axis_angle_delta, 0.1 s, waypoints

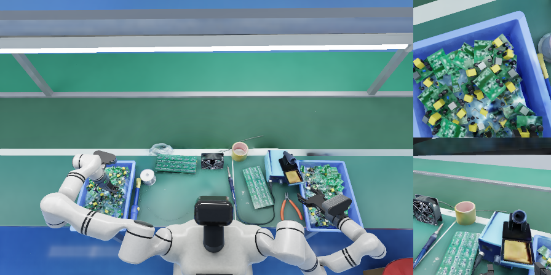R 237 -409 199, 75 33 -57, 41 -91 1, 62. L 268 471 129, 2 1 -100, -26 -97 -2, 14. Camera -149 9 1279, 53 2 -85, 1 -100 -1

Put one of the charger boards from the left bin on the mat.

left position: 0.4 -3.4 0.3; rotation: 0.19 -0.73 -0.66 1.0; gripper: 0.0
